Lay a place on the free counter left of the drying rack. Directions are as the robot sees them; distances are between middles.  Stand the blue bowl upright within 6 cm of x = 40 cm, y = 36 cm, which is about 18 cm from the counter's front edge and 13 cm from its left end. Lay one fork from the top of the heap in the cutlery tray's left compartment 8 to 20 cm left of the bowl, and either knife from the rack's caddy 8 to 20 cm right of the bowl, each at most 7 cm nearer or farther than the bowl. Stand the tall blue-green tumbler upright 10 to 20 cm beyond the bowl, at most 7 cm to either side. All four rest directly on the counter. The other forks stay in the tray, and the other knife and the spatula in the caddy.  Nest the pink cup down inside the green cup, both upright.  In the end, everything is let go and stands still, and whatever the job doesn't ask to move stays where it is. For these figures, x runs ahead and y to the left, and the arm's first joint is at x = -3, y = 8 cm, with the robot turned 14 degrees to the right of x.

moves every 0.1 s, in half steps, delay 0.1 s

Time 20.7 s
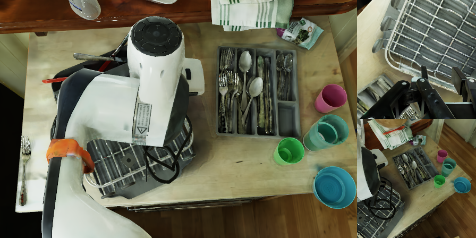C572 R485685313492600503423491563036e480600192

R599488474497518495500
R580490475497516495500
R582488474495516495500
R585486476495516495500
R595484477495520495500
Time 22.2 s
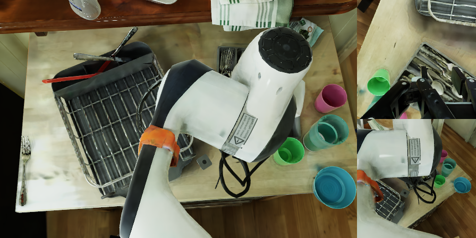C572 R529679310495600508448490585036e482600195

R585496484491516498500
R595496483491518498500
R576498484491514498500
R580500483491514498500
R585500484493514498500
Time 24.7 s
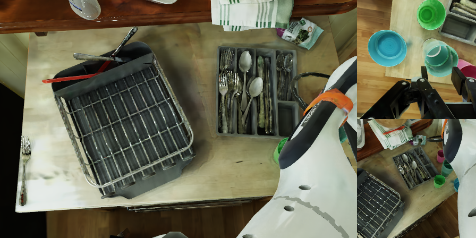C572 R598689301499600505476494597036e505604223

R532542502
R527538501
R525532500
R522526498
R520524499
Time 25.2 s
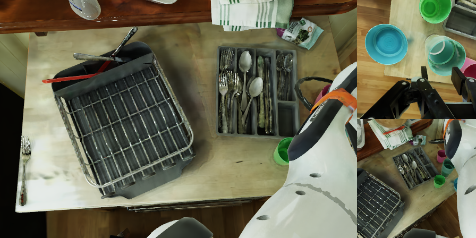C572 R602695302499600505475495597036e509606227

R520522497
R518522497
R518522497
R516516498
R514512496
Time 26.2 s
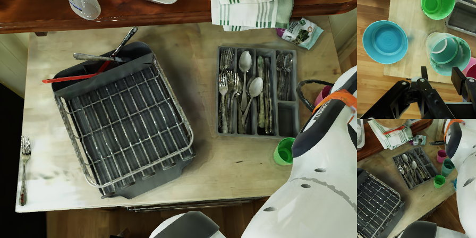C572 R605700302499600505475494597036e511607229

R506504498
hold
hold
R497500505
hold
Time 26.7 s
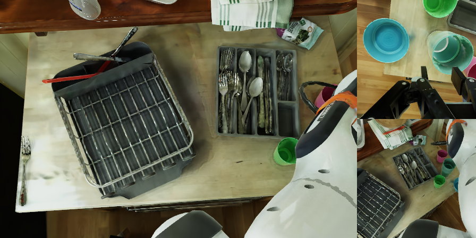C572 R606700302498600506475494597036e511608229

hold
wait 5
R501528502
R501558504
R499572504
R497590503
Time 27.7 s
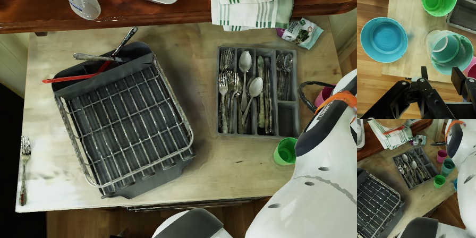C572 R606703303499600506475494597036e512608230

R497596503
R494584502
R494584500
R494584500
R493568498
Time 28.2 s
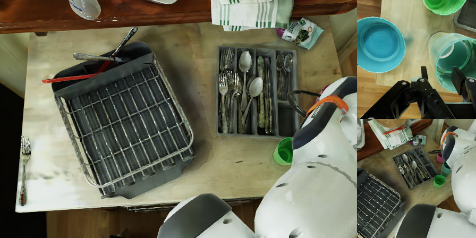C572 R607720304498600505476494597036e516612235

R493550496
R493528496
R493510496
R493500496502498499464
R490498494502498499464
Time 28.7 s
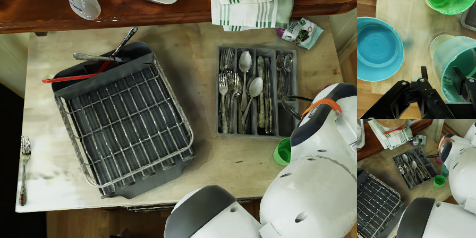C572 R607728305498600505476495597034e518614238

R490498494502498499467
R490498494502498501476
R490498494501498502485
R493496496500498500494
R493496496500500500494
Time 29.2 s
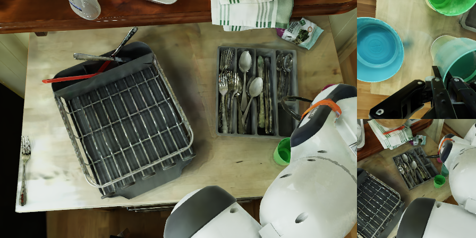C572 R606728304498600506475494597006e518614237

R495496497500500500494
R498496499
hold
hold
hold
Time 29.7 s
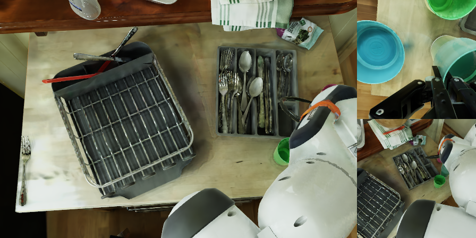C572 R605728304498600506475493597006e517613236

R502494501
R502486501
R502444501
R502404499
R501412498
R498434494
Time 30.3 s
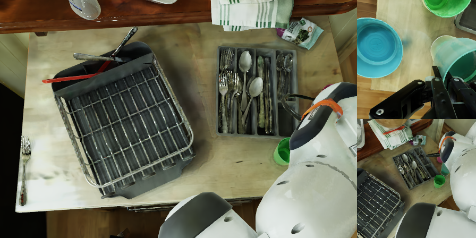C572 R606721305499600508474492596006e516612235

R500468492494502502494
R502494491493502504494
R504504491493502504494
R504506491493504504494
R507504494492504502494
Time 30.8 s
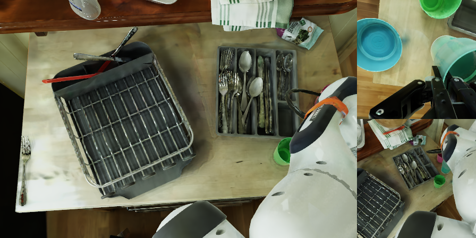C572 R605715304499600509473491596006e513609232

R508502500
R507500504
R506500507
R503500505
hold
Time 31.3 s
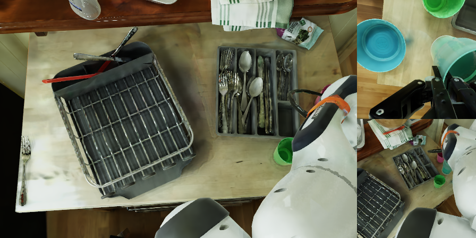C572 R606715304498600506475494597006e514610233

hold
hold
hold
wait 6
R484454496
R470410496
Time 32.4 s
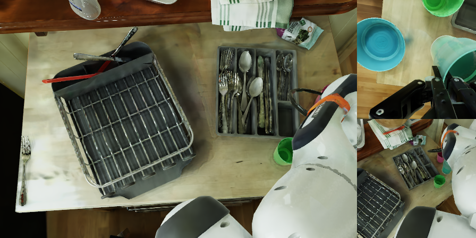C572 R606715304498600505475494597006e514610233

R439380495
R414368496504498499494
R399390493
R394420491502496499494
R393446487
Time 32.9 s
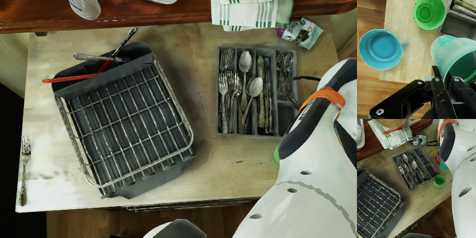C572 R596695305498600505474494596006e507605225

R420474488
R421480490502496499494
R417482491
R405478492502494499494
R419482492
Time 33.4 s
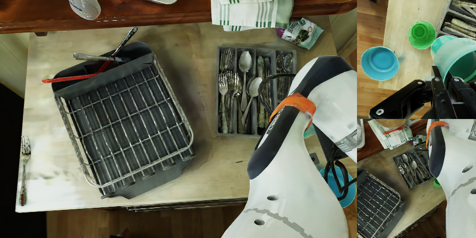C572 R582688304498600505472494596006e499601217

R415480491
R411482490502496499494
R402482491502494499494
R421486490
R417488491
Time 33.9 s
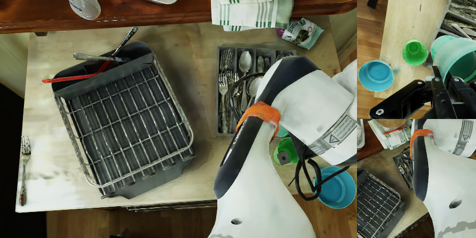C572 R567684304497600505469494595005e492600209

R413488490501496498494
R402488491501494498495
R421492492
R419492490
R414492489502496499495
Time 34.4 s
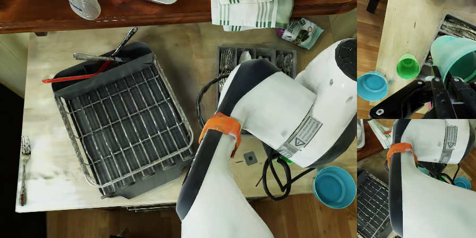C572 R552682305497600505467494594005e487599202

R404492488502494499495
R421494492
R417494491
R413496492502496499495
R401496493
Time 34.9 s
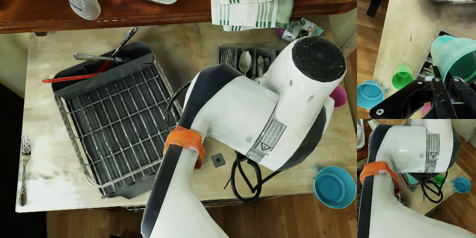C572 R539680304498600505464495593005e482600195

R420498494
R416498493504496501495
R411498492505496503495
R399498493503494503495
R418500495
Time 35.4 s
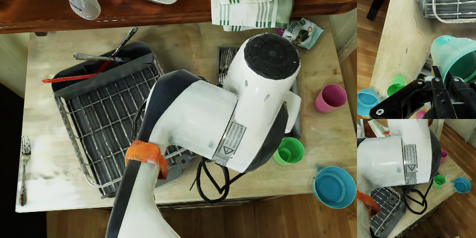C572 R524679303498600504461495592005e479601190

R416500493
R411502492505496503494
R399502493505496503495
R419502492
R417502491
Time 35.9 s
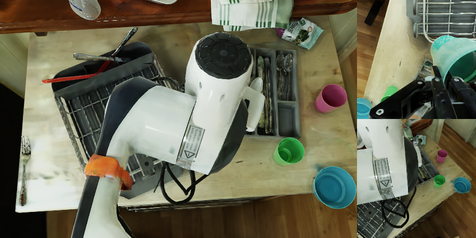C572 R509678303498600505458495591005e476602185

R413504492503496503495
R403504492
R422506494
R419506492502496501495
R415506491
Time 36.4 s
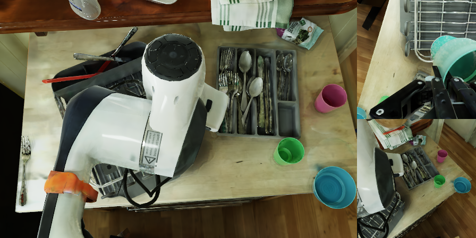C572 R494677303498600505456495590005e474604181

R402506491502496501495
R421506492
R419508492503496503495
R417508491
R407510491501496504495
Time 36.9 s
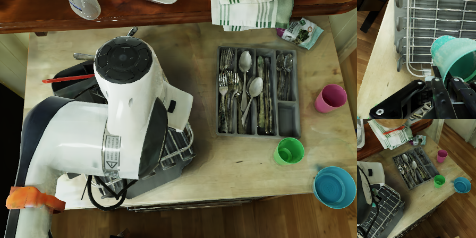C572 R480677302498600505453495588005e473605178

R426510493
R422510494
R418510495501498504495
R406510496501496504495
R423508499
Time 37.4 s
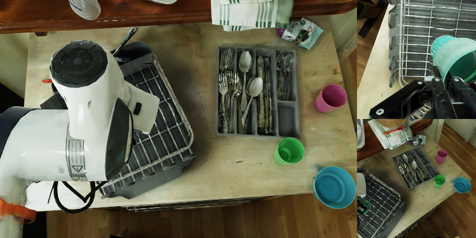C572 R465679300498600504451495587005e473605177

R420506502
R415506506503498503494
R403508507503496503495
R420508511
R415510516503498505495
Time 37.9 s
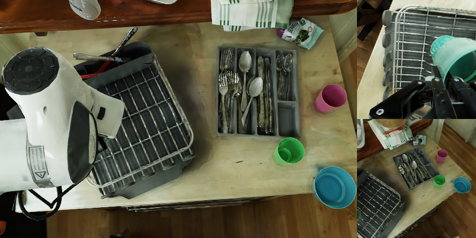C572 R451680298499600504448496586005e472605177

R410514520503498505495
R398516521503496505495
R416516520503496505495
R413518523502496506495
R409520524502498508495
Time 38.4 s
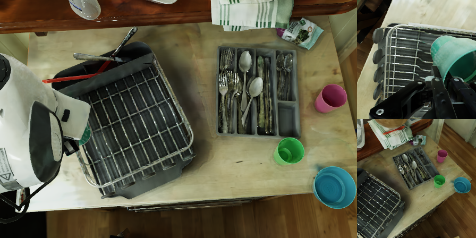C572 R437682297500600504446496584005e471605179

R397522525502498508495
R415518522502498508495
R412522525502498508495
R409526530502498508495
R399532533502496506495
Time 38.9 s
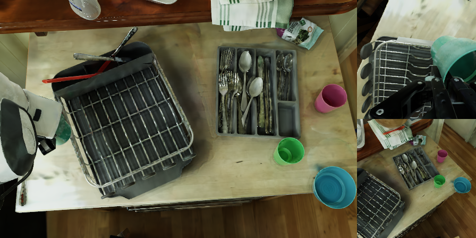C572 R424685299499600505445496583005e470603185

R419526530502496506495
R423532539
R426538548
R417546555
R432540547
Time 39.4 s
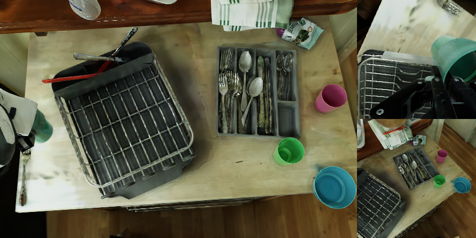C572 R410690301499600505443495582005e470602195

R436548554500500506495
R442554561500500506494
R439562568500500506495
R446550555498500509495
R450558553499500511495
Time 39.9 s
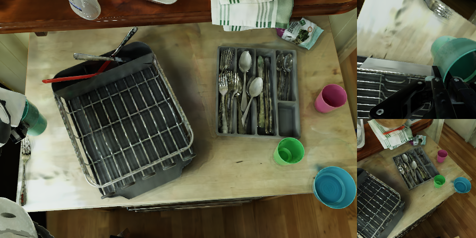C572 R402699308501600506443496582005e471601211

R454566553499500511495
R457576557500500508494
R460562544498500509495
R461562533499500511495
R463558524499500511494
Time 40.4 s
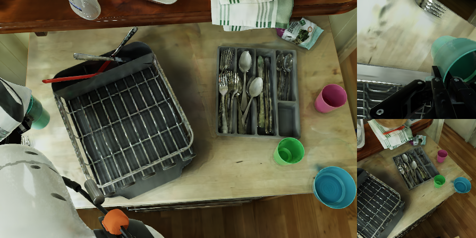C572 R399711316501600505443496582005e474604229

R465556517500498508494
R469550514502498508495
R471542514502498508494
R474534513502500508495
R478524512502500508494
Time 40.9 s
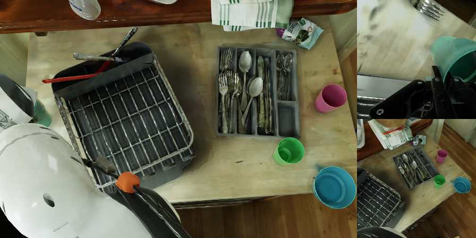C572 R397721318500600504443496582005e476607238

R478520510502500508495
R479518508502500508494
R479514508502500508494
R479516506502500508494
R481518505503498505495
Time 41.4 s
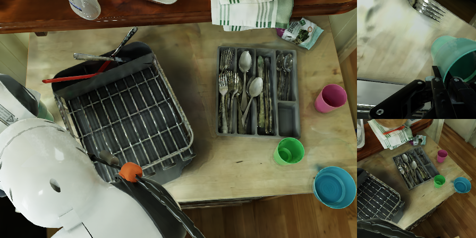C572 R397725319499600504443496582005e476609241

R481516505503498505494
R481512505503498505495
R481506505502500508494
R481502505502500508524
R481500505502500508524
